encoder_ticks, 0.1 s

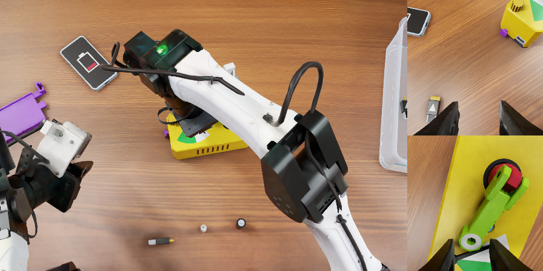R joints 45 134 118 -82 10 107, 320 25 84, 2 -22 -98, -89 -45 8, 27. L joints 18 50 37 -50 30 44, 223 234 152, 54 -35 -76, -54 -84 0, 30. Camera 19 35 906, 31 -2 -95, -1 -100 1
2557,3571,3396,1110,2167,3267,27,2252,2612,2473,1482,2393,2548,30

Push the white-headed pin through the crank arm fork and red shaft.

2558,3571,3421,1092,2167,3263,26,2252,2612,2473,1482,2393,2548,30
